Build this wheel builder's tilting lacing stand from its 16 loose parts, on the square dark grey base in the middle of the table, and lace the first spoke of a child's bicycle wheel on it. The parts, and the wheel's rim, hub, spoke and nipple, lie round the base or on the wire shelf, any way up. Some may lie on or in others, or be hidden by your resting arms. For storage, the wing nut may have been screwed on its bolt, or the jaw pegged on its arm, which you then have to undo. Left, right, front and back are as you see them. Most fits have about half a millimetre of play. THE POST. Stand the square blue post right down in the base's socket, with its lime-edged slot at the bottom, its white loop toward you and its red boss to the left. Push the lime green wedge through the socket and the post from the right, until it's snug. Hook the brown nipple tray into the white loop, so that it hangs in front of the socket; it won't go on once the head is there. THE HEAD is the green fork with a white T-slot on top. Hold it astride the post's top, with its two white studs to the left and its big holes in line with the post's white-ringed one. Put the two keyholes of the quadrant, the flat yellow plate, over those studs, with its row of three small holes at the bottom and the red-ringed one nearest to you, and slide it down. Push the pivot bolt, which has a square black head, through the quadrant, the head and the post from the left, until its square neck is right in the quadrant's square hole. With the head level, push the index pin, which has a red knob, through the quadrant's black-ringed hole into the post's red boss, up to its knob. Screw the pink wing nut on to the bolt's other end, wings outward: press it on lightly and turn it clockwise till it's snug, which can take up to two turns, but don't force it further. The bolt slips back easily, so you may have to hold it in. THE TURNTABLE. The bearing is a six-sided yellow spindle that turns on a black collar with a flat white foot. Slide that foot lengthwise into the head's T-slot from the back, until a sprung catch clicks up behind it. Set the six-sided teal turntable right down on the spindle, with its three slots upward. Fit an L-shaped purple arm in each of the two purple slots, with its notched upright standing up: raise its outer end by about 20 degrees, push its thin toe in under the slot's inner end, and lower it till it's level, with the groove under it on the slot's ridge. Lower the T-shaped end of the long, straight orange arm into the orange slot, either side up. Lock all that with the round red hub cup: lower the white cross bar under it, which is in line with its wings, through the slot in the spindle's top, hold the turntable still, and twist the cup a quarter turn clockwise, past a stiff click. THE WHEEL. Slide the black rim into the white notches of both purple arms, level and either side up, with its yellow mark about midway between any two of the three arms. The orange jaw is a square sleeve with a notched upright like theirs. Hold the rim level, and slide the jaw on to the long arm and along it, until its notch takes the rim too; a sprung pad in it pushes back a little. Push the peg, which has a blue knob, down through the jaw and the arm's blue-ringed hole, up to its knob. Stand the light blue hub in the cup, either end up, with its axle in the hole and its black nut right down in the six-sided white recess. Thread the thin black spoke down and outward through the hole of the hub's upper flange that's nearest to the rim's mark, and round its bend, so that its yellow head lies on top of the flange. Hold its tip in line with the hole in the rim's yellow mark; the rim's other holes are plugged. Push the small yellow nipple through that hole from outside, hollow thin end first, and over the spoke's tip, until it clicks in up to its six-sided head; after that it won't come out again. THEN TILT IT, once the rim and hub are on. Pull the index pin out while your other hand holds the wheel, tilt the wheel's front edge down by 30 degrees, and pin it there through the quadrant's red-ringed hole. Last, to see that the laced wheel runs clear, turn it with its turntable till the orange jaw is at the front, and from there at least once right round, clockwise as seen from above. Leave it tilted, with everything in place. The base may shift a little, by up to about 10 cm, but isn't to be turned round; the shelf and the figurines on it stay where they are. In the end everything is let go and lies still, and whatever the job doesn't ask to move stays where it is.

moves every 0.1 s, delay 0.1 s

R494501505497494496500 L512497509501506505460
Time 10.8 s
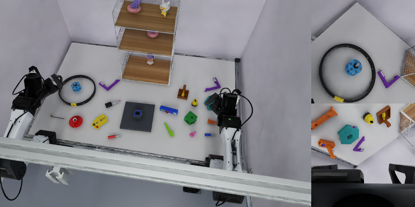C557 R575746412506564577425452546098 L376739436503553585585454526097

R488503510494487493500 L524494518502512510460
R488503511494487493500 L523493519503512510461
R487499514495485491460 L526488523505513512485
R485493515497483490460 L528481525509513512491
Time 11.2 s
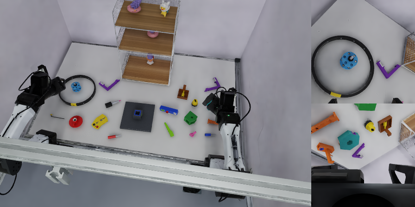C557 R572751414501571571419460542084 L383744439509560579590461519044

R487489513499485491461 L524477522510511510500
R486489514499483491485 L530475522511513510500
R486493514498482490491 L530478523510513510500
R487493513498484491500 L527479521510511509500
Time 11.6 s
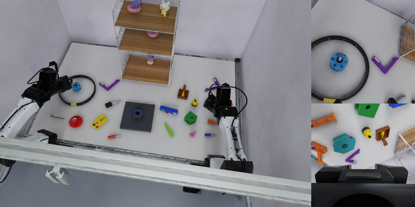C557 R568751417497573568411467532045 L392745443515561578595469506044

R484495514498483491500 L533479519511513509500
R483495513498482491500 L535480518511513509500
R485494512498484492500 L533480517511512508500
R484495513498483492500 L536482517511512508500
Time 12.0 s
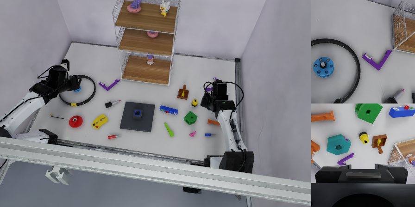C557 R562753421491578562404476517045 L404747447522563575597479489044

R483497513498482492500 L537483516511512508500
R484497512498483492500 L536482515511511507500
R483498512498482492500 L539484514512512507500
R482498512499482492500 L540485512512512507500
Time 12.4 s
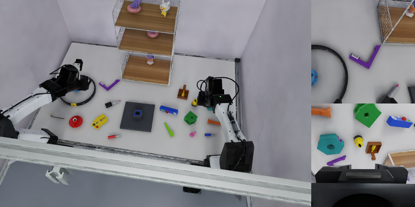C557 R558755423488581557402482504045 L414749448527564572596486477044

R483497512499483493500 L539484511512512507500
R482499511499482493500 L542485509512512506500
R482500512498482493500 L542486508512512506500
R482500511499482494500 L541487507512512505500
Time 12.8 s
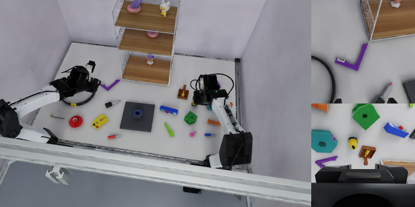C557 R553757426484584552401489489045 L426752448532564570593495462044

R480501511499482494500 L543489504512512506500
R480501509499481494500 L544490503512512505500
R480501509499482494500 L544489502512512505500
R479502509499481494500 L545490500512513504500
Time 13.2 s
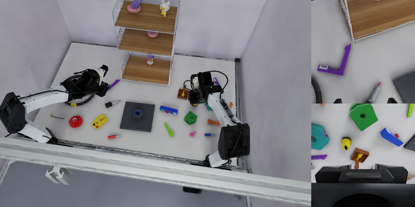C557 R547760428481587546404494473045 L438757446537565566586504449044

R480503509498481495500 L544491498512512504500
R480503509498481495500 L545492497512512504500
R479504508498481495500 L545493494512512504500
R478505507499481495500 L544494493512512503500
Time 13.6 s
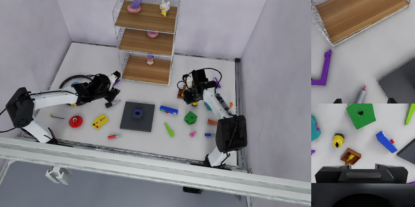C557 R541764430479589539410497457045 L451762442541566563576513437044

R478506505499481495500 L543494492512512503500
R478506506499481496500 L543495490512512502500
R478506506498481496500 L543495489512512502500
R478506506498481496500 L542496488511512502500
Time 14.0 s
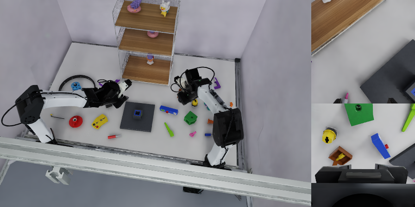C557 R535768431477592533418500442045 L462767436545567559565521427044

R478507504498480496500 L542496486511511502500
R478509502498480496500 L542497485511511501500
R478509501498480496500 L540498484511511501500
R477509501498479497500 L538500482511511501500
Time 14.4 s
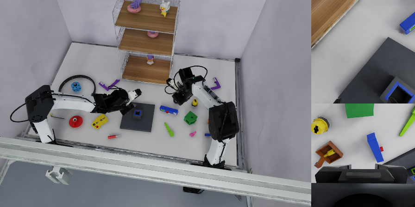C557 R528772432476594526430502429045 L472773428549567555553528420044

R477510501498479497500 L538500481511511501500
R477510500498479497500 L538500480511511500500
R477511500498480497500 L537501478511511500500
R477511500498481498500 L534501478510510499500
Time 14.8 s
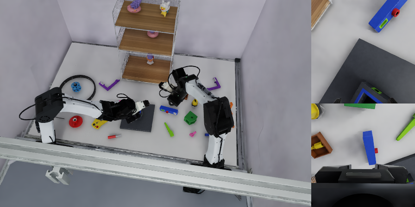C557 R522777432476595519445503417045 L481780420552568552539535415044

R479510500498484499500 L531500480509509499500
R484507500499487499500 L527495486508507498500
R486508500499489500500 L521489495507504496500
R487509500499491500500 L516484502506501495500
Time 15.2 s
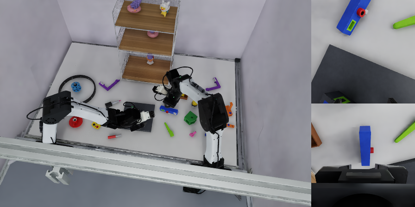C557 R517782432476596514458502410045 L487786411554569548528539412044

R487510501499492500500 L512482505505499495500
R487509503499493501500 L511482506505499495500
R488505504500494501500 L511483505504499495500
R489502506501495502500 L511483505504499495500
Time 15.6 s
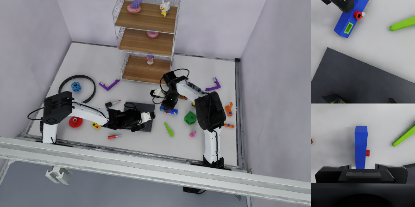C557 R514787430477597509464500407045 L488786411555568548527540412044

R489501506501495502500 L511483505504499495500
R488502506501495502500 L510485504504499496500
R488503506501496502500 L506490503503499497500
R490501505501497502500 L502496501
